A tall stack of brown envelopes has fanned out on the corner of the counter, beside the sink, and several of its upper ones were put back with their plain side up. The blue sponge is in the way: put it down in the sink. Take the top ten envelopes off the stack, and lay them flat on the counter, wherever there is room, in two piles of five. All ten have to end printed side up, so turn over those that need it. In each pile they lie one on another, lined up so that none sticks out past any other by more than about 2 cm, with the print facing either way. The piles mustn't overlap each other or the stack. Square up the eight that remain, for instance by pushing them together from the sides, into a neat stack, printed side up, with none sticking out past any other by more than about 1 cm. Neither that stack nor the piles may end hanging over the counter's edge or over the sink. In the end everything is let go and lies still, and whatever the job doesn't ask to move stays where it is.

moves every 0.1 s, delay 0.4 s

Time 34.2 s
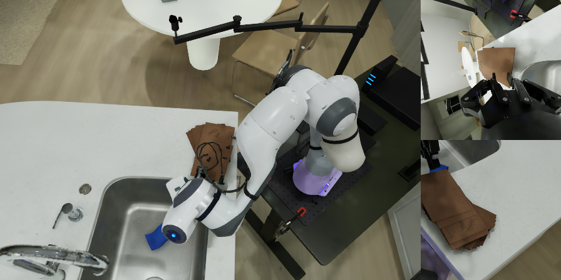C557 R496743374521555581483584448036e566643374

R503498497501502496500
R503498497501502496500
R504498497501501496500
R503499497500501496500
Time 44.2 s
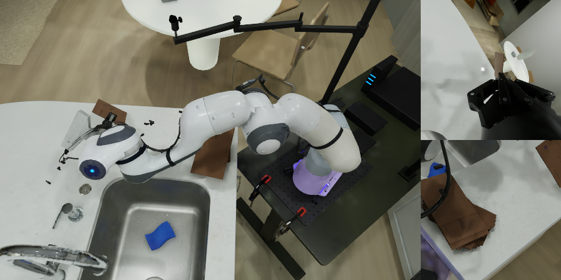C557 R407720417482549585550430551002e537674382

R500531504504487478498
R500530504504486478498
R500531503504487480498
R500531502504488481498
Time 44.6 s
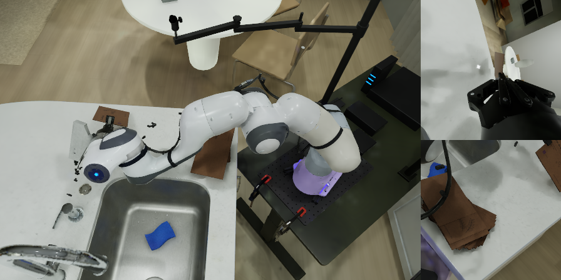C557 R407726417481549585526419553002e536674383

R502534499502493487498
R502537496501496492498
R503541492500499496498
R503543490
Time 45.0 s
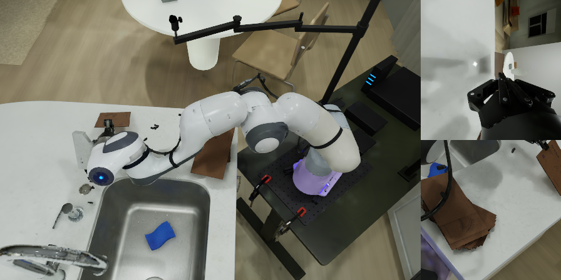C557 R407732418479549585501414550002e536674383

R502535492
R503535493
R503533495
R504535496
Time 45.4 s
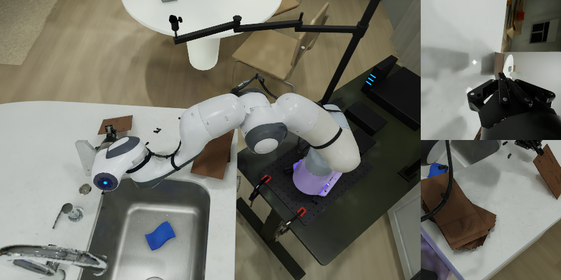C557 R408739416479550584490413549002e536675383

R504537496e493515505
R504536497e493515505
R504536497497502500498
R504535499497503500497
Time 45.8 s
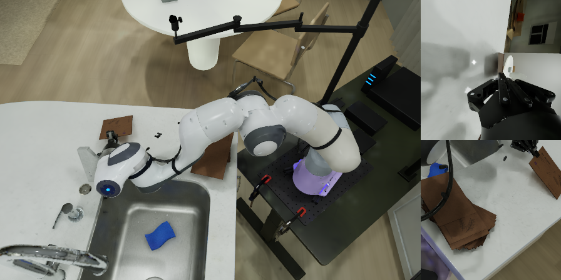C557 R408743414478549585489413547002e535677382

R505534500497503500497
R505534500497503500497
R505534501497503500497
R505532501496503500497
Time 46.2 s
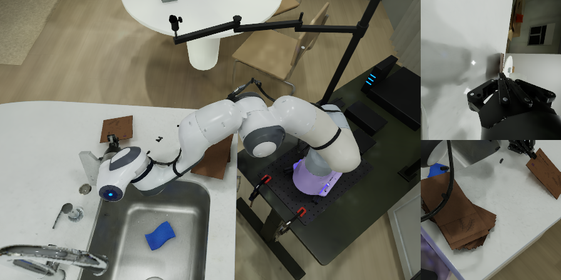C557 R408747412477547585489412546003e534678382

R505530502496503500497
R504528503496503500497
R504527503496503500496
R504526503496503500496
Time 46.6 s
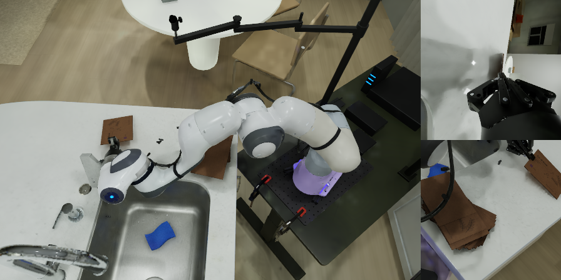C557 R409749411477547585489412546004e534679382

R504526503496503500496
R504523504497503500496
R503517505498503500495
R501509504
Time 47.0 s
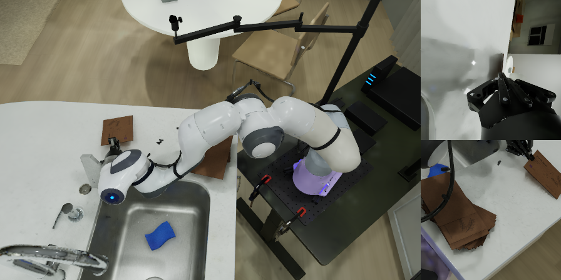C557 R409750411477548585489412546004e534680382

R499501502
R498496502
R498496502
R498496502
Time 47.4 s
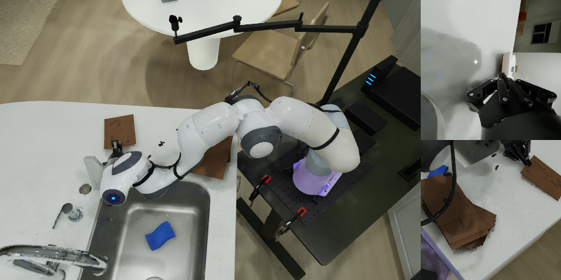C557 R410756412479550584489413549006e533681383

R498496502
R498496502
R499497500
R501498497
R502499495
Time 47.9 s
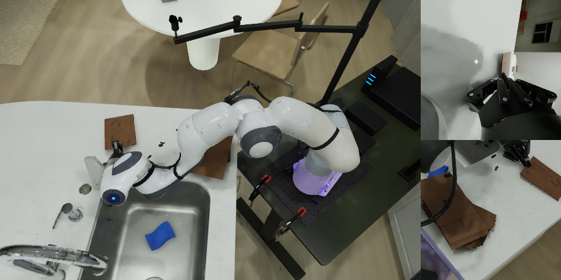C557 R410757412479550584490414549007e533682383

R502499495
R502499495
R502498495501499499514
R502498495501499499509
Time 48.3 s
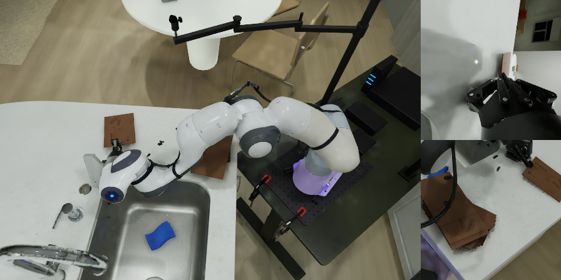C557 R409756413480550584491414550007e532682384

R502498494501499500509
R502498493501500500505
R504494487
R505491481
R506475476
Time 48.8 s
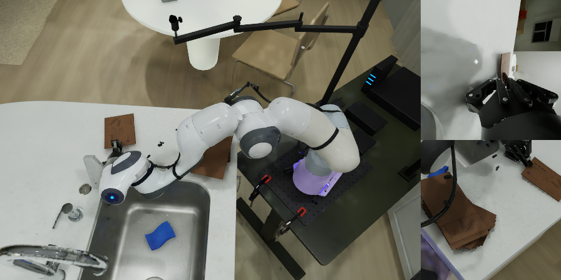C557 R409756412480550584490414549013e532683383

R507460474
R505462482494513520500
R505470492489524539500
R504481501485533555500
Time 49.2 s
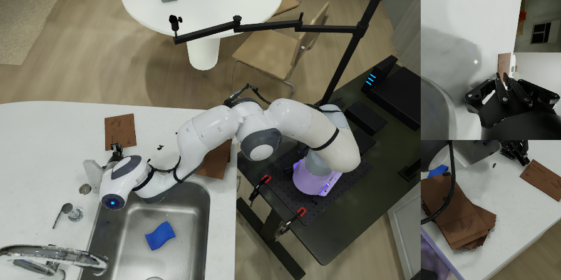C557 R410756407479549584489413548016e533682381

R504489506484537562500
R503492507485538564500
R503492507489529548500
R502491505488530550500
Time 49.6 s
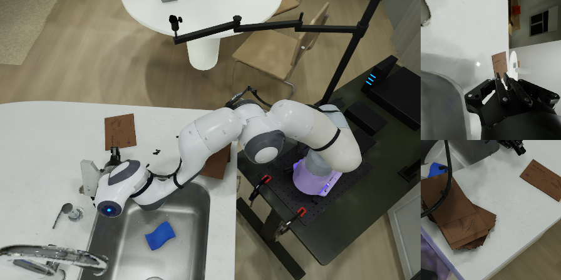C557 R411749400479550584514416553016e534681378

R502491504487532555500
R501491504485537563500
R500490504485539567500
R499490504484538567500
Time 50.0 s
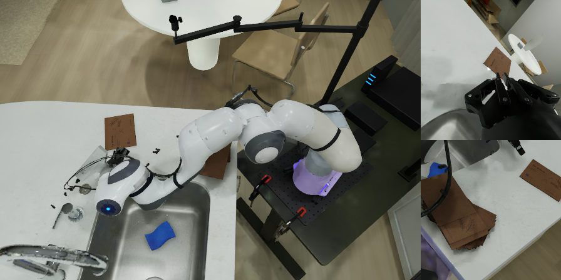C557 R411749401480550584571448548016e534680377

R498490505488528551500
R511487499493521537507
R526484494496517526507
R531483493498514519505
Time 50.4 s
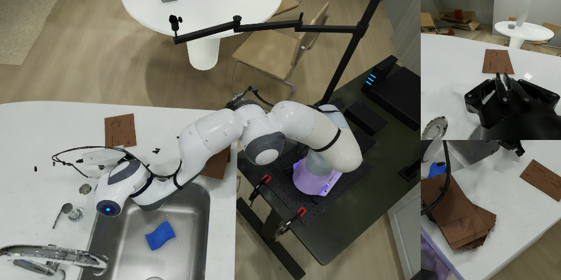C557 R412749400481550585598504520016e534680377

R542481491500514517500e522461489
R548479492500515516500e525459489
R546480495501514514500
R549480495501514515506
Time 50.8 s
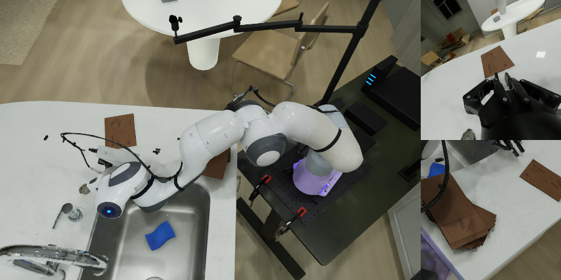C557 R414749399482549585591541496023e535679375

R551480496501515516506
R546482499500513514505
R548482497500514514500
R550482496500515515500
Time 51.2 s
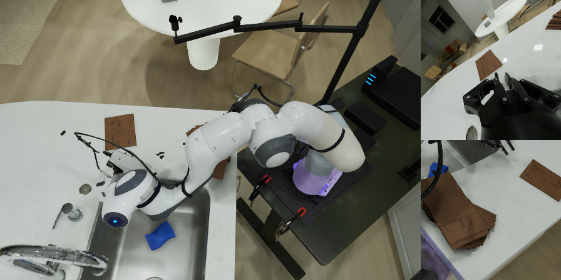C557 R424747393486547587583553484024e539673371

R545483497501513514500
R547484495501513515505
R550485494501514516505
R545487497500513514500
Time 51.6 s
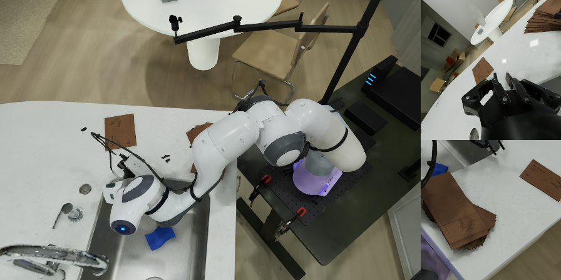C557 R435745389492546588573563474029e543667369

R547488496500514515500
R549489495500515516500
R544490497500513514500
R546491495500513514500
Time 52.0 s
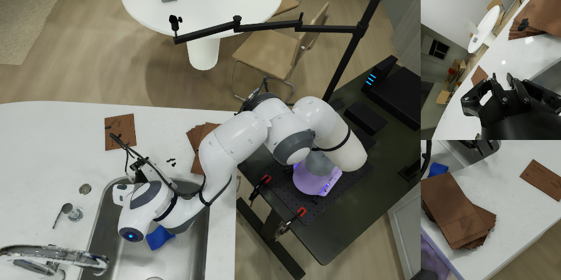C557 R447743385498545589560572465035e547662367

R548493493500514515500
R544493495500513514500
R546494494501513515500
R548495493501514516500
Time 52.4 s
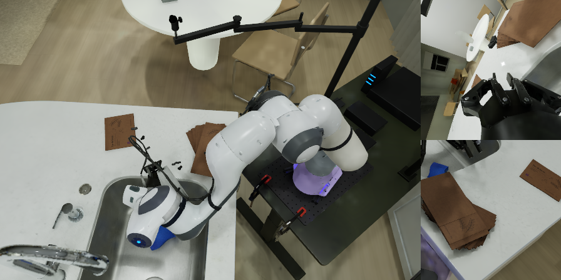C557 R458743381504545589545579458035e551659366

R543495494500513515500
R545495494500513515500
R543494494500513515500
R542494495500513514500
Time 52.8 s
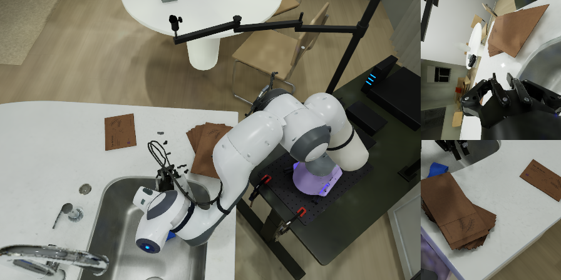C557 R470744377510545588529584454035e555655365

R532492499500509511500
R528492501500508509500
R525492502500507509500
R524493502500507508500
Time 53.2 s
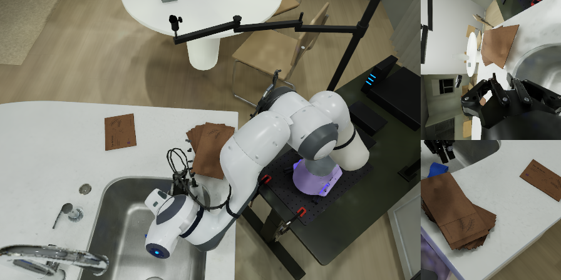C557 R481746373515547587512586451035e558653365

R522492502500506508500
R520492502500506507500
R518492502500505506500
R517492502500505506500
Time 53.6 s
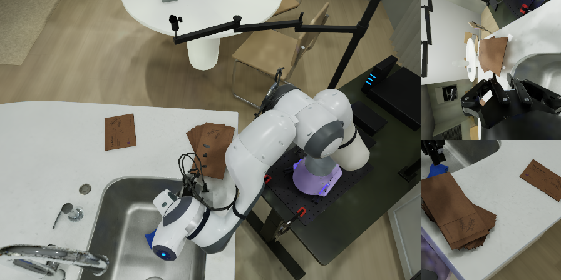C557 R487747370518548586501587451035e560651365

R517492503500505506500
R517492503500504506500
R514491504500503504500
R511491505500502503500
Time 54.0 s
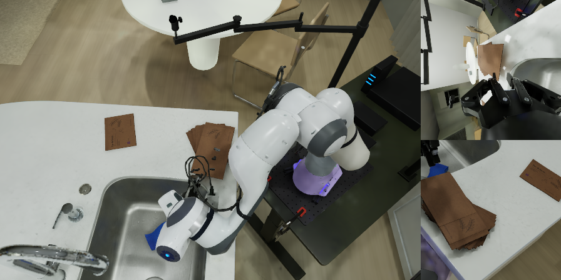C557 R491747369520549585495587451035e562649365

R508491505500502503500
R507491506500502503500
R507491506500502503500
R506491505
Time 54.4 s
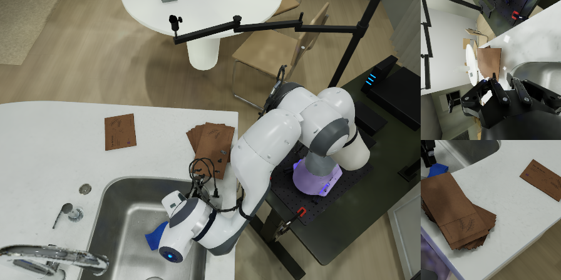C557 R494748368521549584491587451035e563649365

R505493504
R503496503
R501500502
R499502501
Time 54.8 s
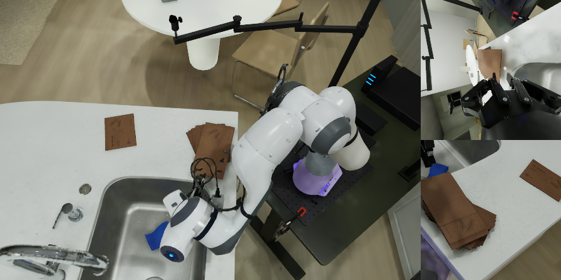C557 R495746369521549584489587452035e564648365

R498503501
R497503500
R497503499
R497503498
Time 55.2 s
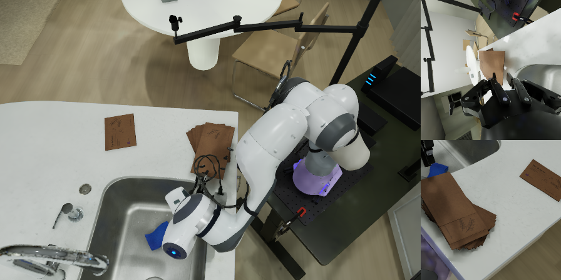C557 R496744370521550584488587452035e566646367

R497503498
R497503498
R497503498
R497503498
R497502498
R497501498
R497500498
R498500499
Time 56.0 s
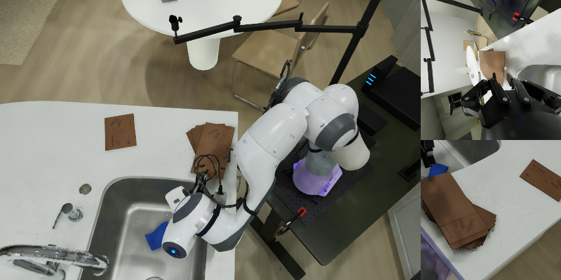C557 R496745370521550584488587452035e565646367

hold
hold
hold
hold
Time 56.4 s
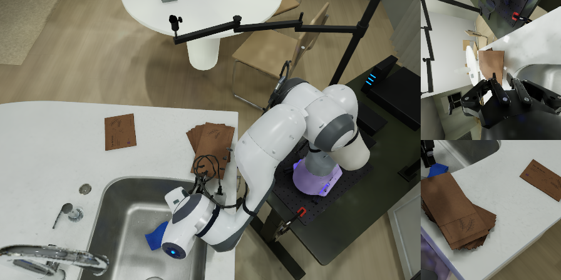C557 R496745370521550584488587452035e565646367

R504510506
R508521513
R510523518
R512520523
R510511523
R508503522
R507497522
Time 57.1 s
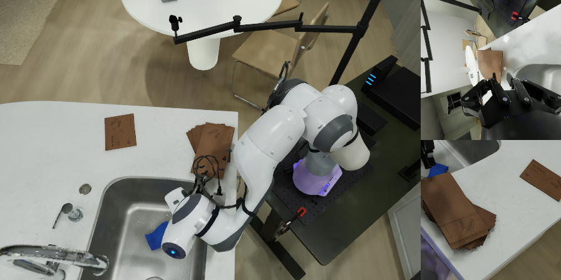C557 R496748370521550584488586451035e564647367

R506494523
R505492519
R504491515501498502500
R503491511501498502477
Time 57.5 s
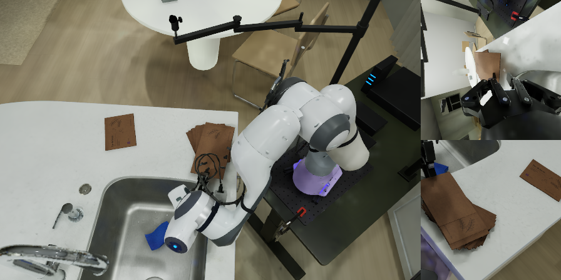C557 R498753375523550583489587451035e563647368

R502491508501498502477
R502489506501498502468
R502486505501498502477
R502474507501498502487
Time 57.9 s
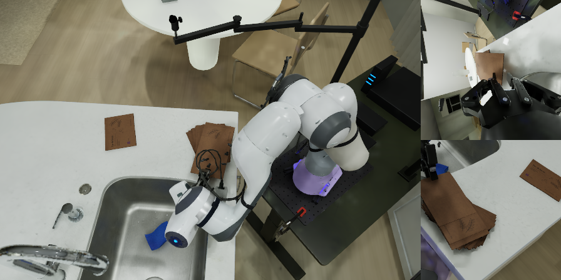C557 R499753378524550583488586451033e564646369

R503463508501498501491
R504447512502497501491
R506436515502497500492
R507426519502497500493
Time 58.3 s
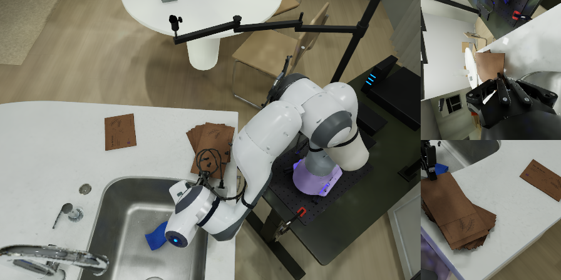C557 R499752378524551583488586451009e565645370

R508422521501497500495
R507441518
R506463514
R506481512502498499500
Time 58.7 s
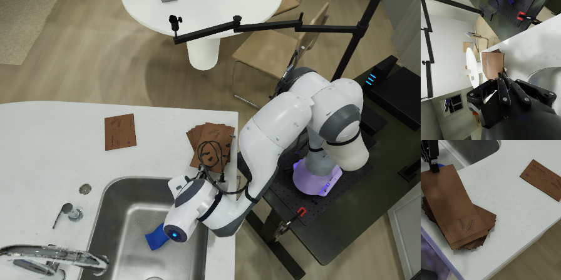C557 R499740379523551583487586451005e570642372

R506492511503498498500
R506495511504499498498
R505495511504499498498
R503494509503499499498
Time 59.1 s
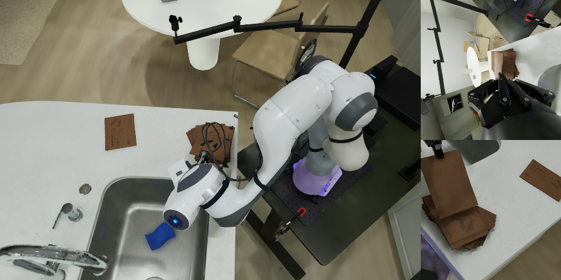C557 R499725381522553582486585449002e578637376

R502495506
R502495502
R502496500
R501497499
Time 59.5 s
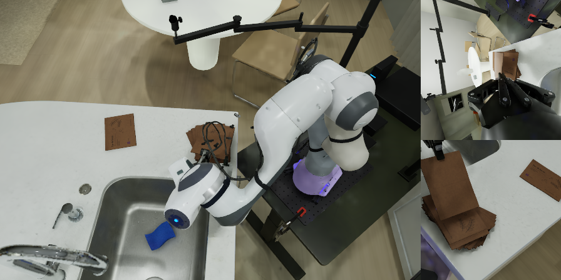C557 R500724383522551583487586451002e578636376

R501498499
hold
hold
hold
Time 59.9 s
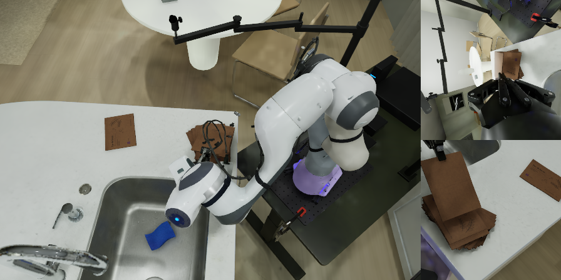C557 R501723384522550584488587452002e579636377

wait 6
R485501504500496497498
R470500510500493494498
R458500514499491492498
R449503515498490491498
R445505515498490491498
